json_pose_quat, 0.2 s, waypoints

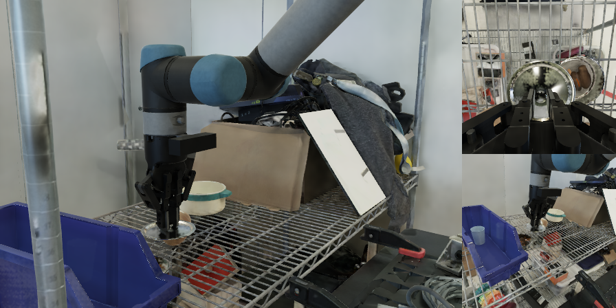R 633 133 99, -1 0 -100, -9 100 0, 16. Camera 61 604 368, 65 -73 -20, -75 -67 0
{"arm": {"position": [0.633, 0.133, 0.099], "rotation": [0.004, 0.043, -0.999, -0.001], "gripper": 0.016}}

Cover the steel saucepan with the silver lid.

{"arm": {"position": [0.636, 0.192, 0.084], "rotation": [0.000, 0.088, -0.996, 0.001], "gripper": 0.000}}
